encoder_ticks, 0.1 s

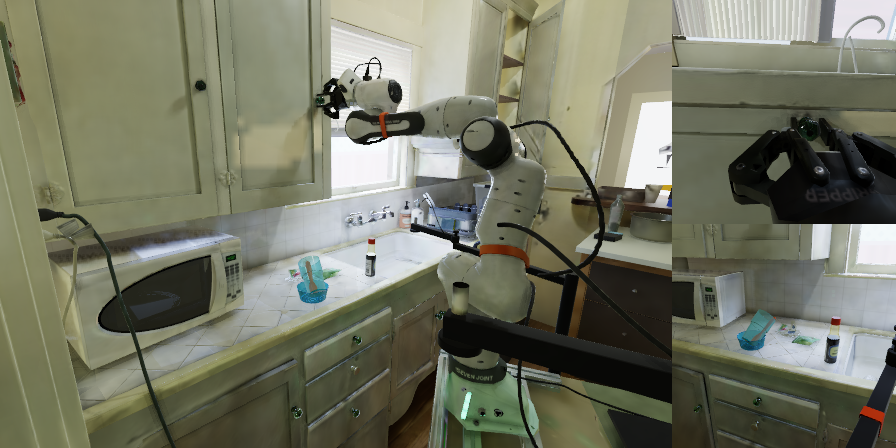R joints 39 -20 -65 -98 -27 181 -81, 584 -391 720, 90 -43 0, 0 -1 -100, 32. Camera 48 813 581, 36 -90 -24, -93 -37 0
2494,1825,1304,931,1743,4104,1125,32

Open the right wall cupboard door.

2413,1816,1376,903,1724,4104,1155,0
